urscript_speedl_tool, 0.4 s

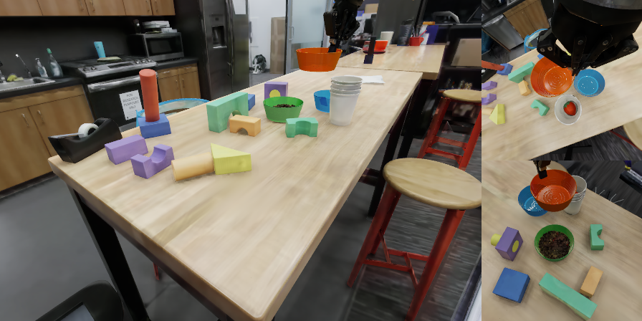R 257 79 753, -22 97 -11, 83 25 51, 3. Camera 262, -2 49 87, 100 4 0

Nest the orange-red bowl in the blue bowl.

speedl(in_tool([0.017, 0.113, 0.034, 0.00, -0.01, 0.00]), a=5)
rq_move(255)
